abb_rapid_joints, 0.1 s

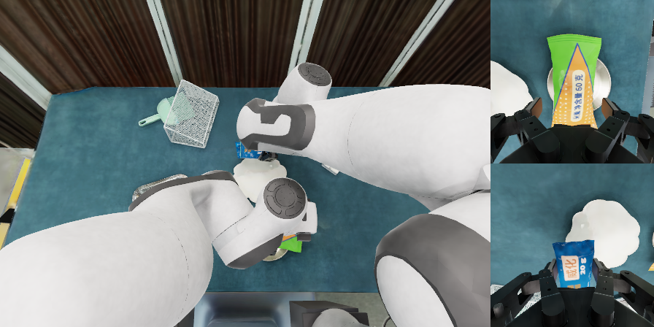R joints 6 14 11 -133 22 149 43, 502 -69 110, 0 25 -97, -100 0 0, 47. L joints -27 2 -23 -152 6 156 -7, 273 -78 96, 4 0 -100, -100 7 -4, 85. Camera 138 -15 843, 39 0 -92, -1 -100 0
T_ROB_R: MoveAbsJ [5.6,13.6,11.2,-133.5,22.2,148.9,42.8], vmax, fine, tool0;
T_ROB_R: g_MoveTo 47.5;
T_ROB_L: MoveAbsJ [-27.1,2.4,-22.8,-152.4,6.5,155.8,-7.2], vmax, fine, tool0;
T_ROB_L: g_MoveTo 85.0;

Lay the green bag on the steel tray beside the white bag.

T_ROB_R: g_MoveTo 30.0;
T_ROB_L: MoveAbsJ [-27.3,6.9,-21.6,-152.0,12.1,159.5,-11.8], vmax, fine, tool0;
